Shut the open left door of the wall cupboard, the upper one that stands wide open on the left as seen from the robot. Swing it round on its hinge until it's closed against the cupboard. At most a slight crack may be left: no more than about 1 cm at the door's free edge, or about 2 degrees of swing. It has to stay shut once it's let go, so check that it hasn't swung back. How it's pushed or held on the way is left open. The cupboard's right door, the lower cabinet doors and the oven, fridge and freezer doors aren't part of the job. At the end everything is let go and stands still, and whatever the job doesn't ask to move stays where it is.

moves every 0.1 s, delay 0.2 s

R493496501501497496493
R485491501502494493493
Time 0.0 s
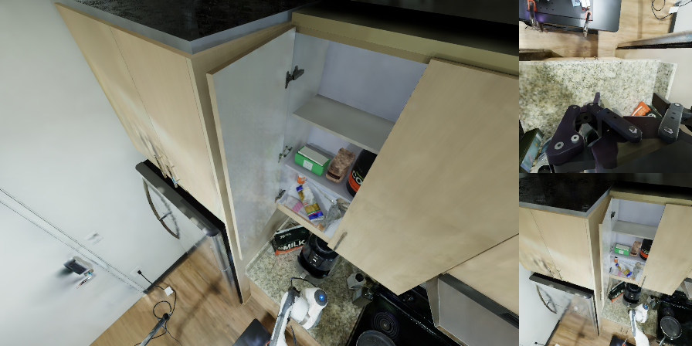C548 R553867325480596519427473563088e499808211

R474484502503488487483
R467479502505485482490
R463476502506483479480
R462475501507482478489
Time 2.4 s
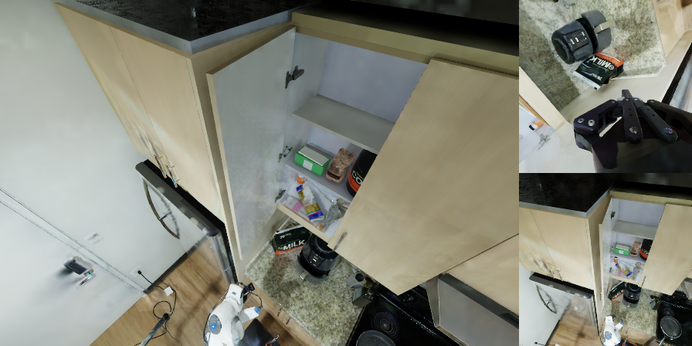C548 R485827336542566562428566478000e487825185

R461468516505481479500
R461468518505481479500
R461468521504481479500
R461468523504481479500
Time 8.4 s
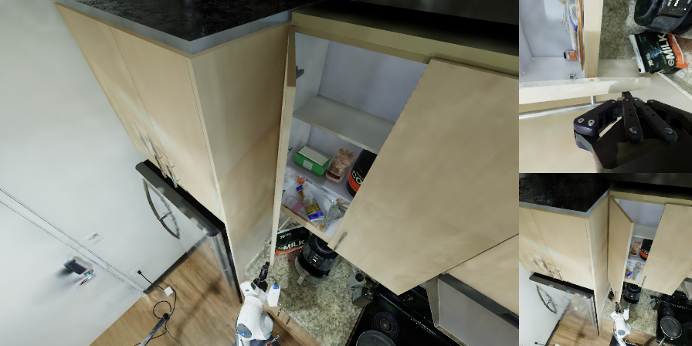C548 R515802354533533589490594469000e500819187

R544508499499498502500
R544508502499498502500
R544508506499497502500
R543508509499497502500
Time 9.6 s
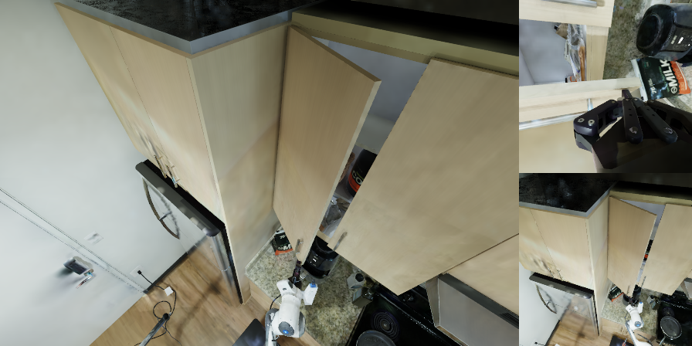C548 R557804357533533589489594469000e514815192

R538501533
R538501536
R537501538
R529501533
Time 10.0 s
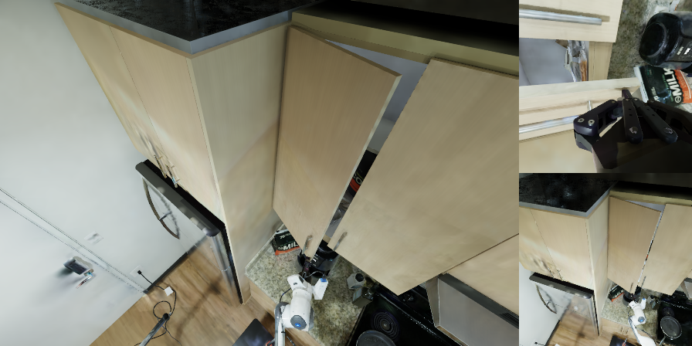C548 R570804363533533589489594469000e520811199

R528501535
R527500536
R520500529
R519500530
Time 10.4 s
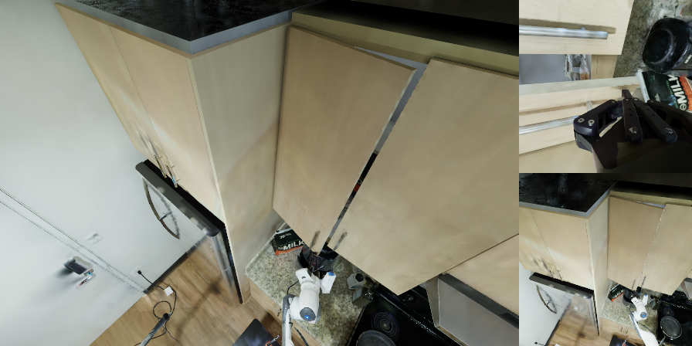C548 R579804370532533589489594468000e525808207

R517500529
R514500526
R514501525
R512501523
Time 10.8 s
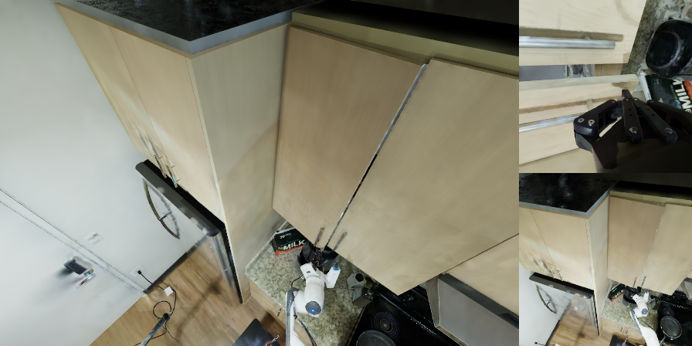C548 R585804375532534589489594468000e528807213

R511501522
R508501519
R507501518
R506501517
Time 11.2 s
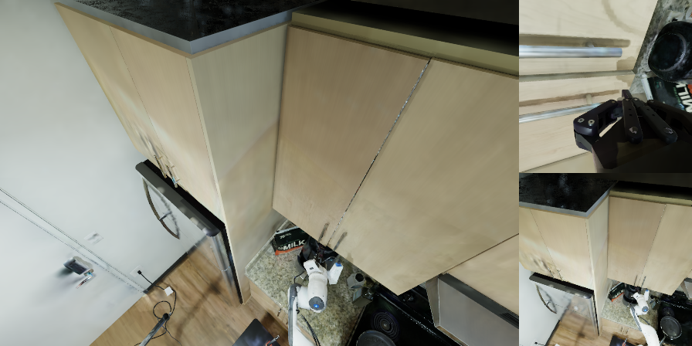C548 R589804379532534589489594468000e530806217

R506501517
R506502517
R505502516
R503502514
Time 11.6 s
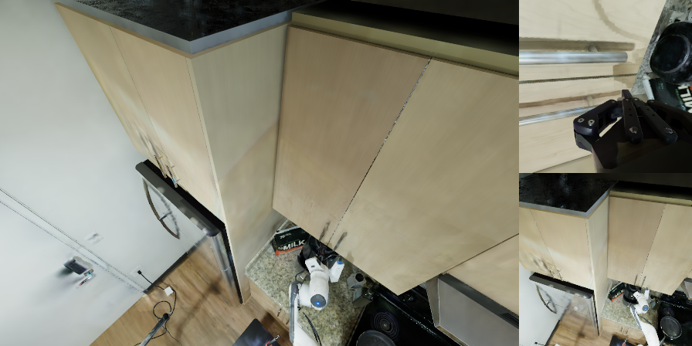C548 R591804381532534589489594468000e531806220

R501502512
R500502510
R499502509
R499502508
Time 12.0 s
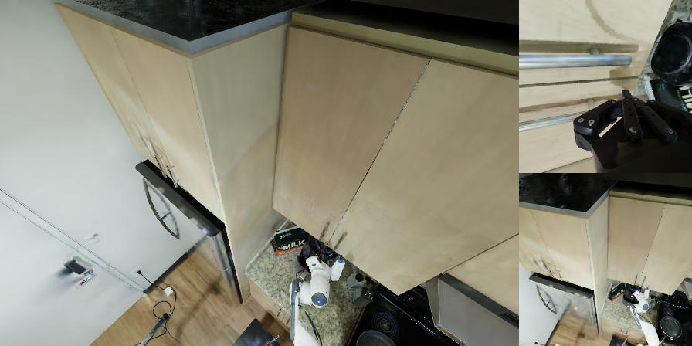C548 R592804383531534589489594468000e532806222

R500502505
R500501503
hold
hold
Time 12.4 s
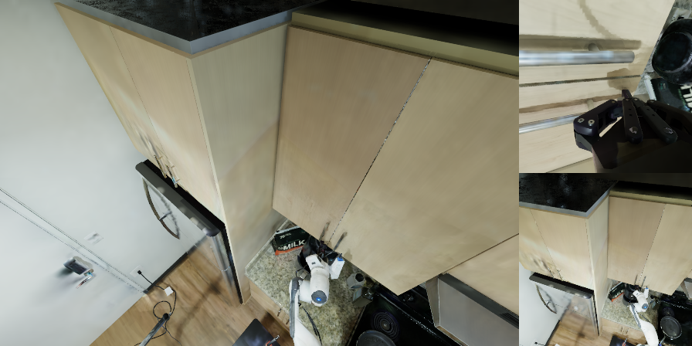C548 R592804385531534589489594468000e532806224

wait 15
R493500485
R486501472
R479501460499500500540
R477502455499500501540
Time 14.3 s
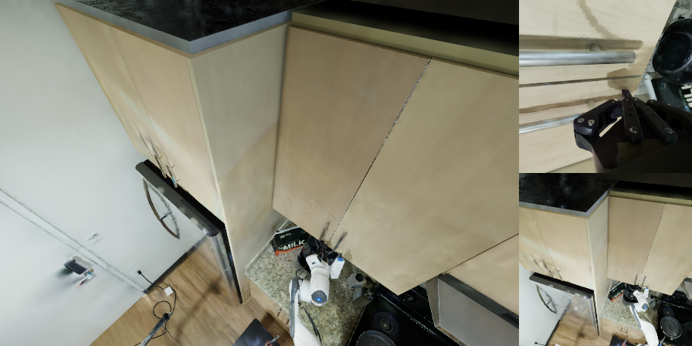C548 R591803383531533589489594468000e532806221

R478504456499500501540
R483507464498501502540
R485508470498501501540
R488509475498501501540
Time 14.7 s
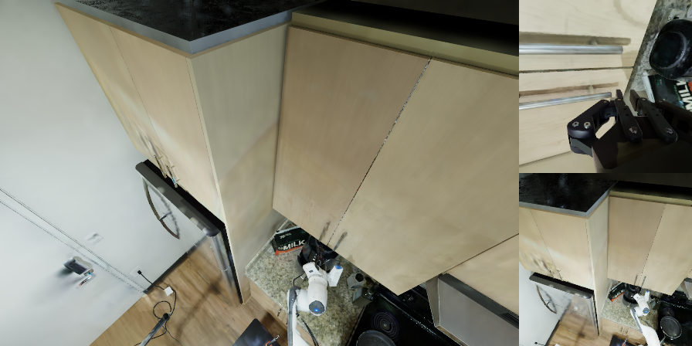C548 R585802373530532590490595470029e530808211

R489509479498502501540
R491508481497502501540
R493507483497502501531
R494506485497502501522
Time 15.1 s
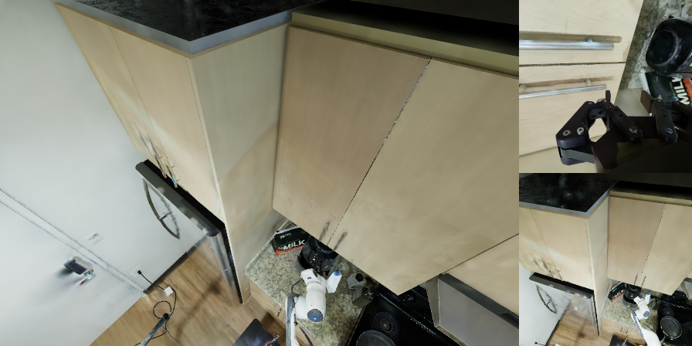C548 R582802367529532590490595470065e528810205

R496506486498502501513
R496506486498503501500
R496507487498503501500
R497507490497503501500
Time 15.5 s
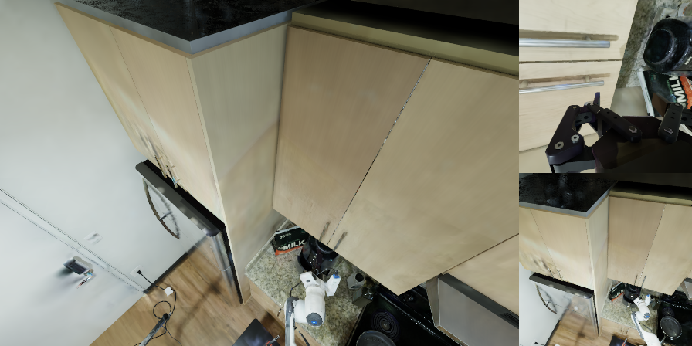C548 R580802364528532590490595469087e527811201

R499507492497503500500
R500506494498503500500
R501506495498503500500
R501505496498503501500
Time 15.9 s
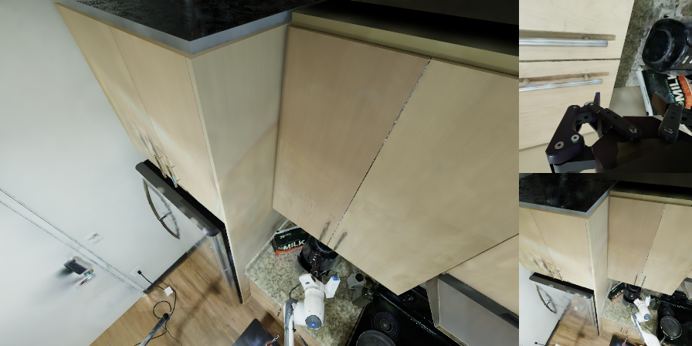C548 R579803363529532590490595469087e527812200

R501505496498503501500
R501504497
R500503498
hold
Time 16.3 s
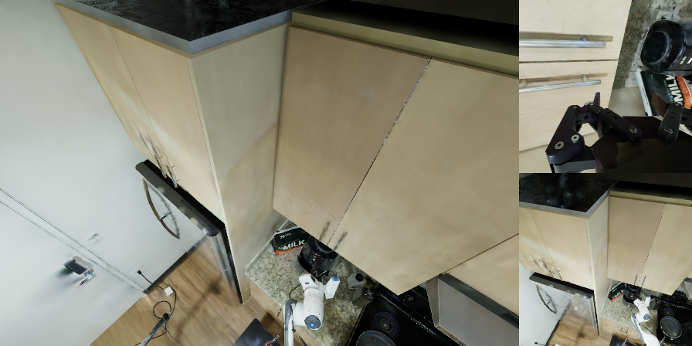C548 R579804362530534589489594468087e526812199

hold
hold
hold
hold
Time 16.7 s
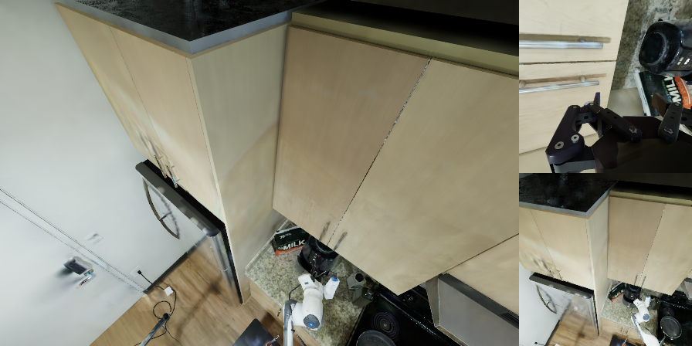C548 R579804362531534589488594468087e525811199

hold
hold
hold
hold
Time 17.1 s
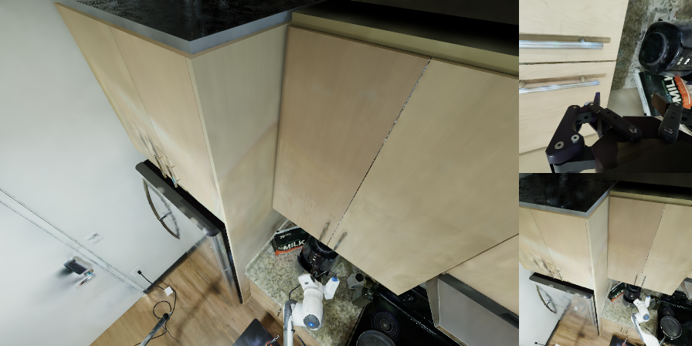C548 R579804362531534589488594468087e525811199

hold
hold
hold
hold
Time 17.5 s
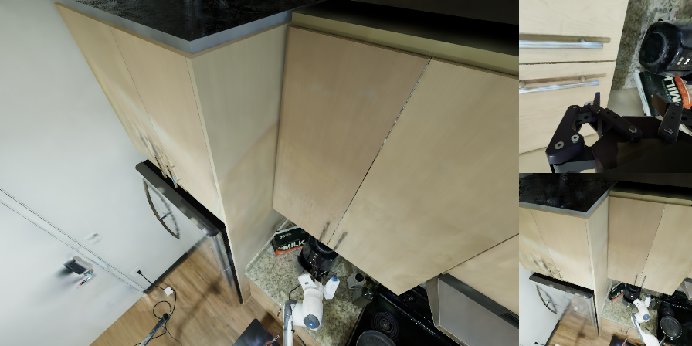C548 R579804362531534589488594468087e525811199

hold
hold
hold
hold
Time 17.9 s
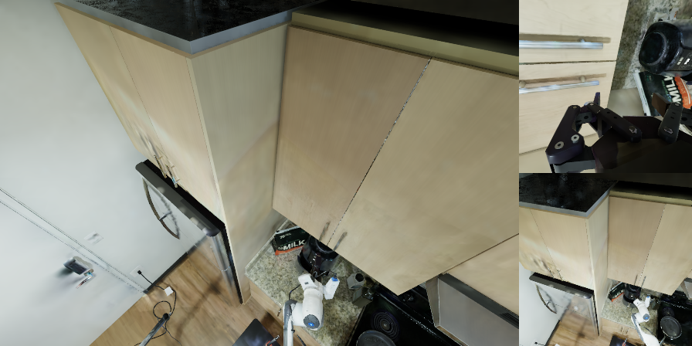C548 R579804362531534589488594468087e525811199

done
